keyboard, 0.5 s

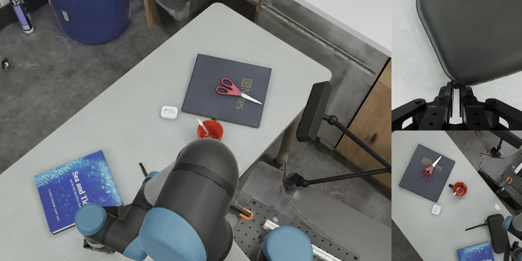R -256 1274 337, -1 100 0, 100 1 4, 7. Camera 1304, 0 86 51, 100 0 0

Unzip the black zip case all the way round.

> a12 w6 e15 x6
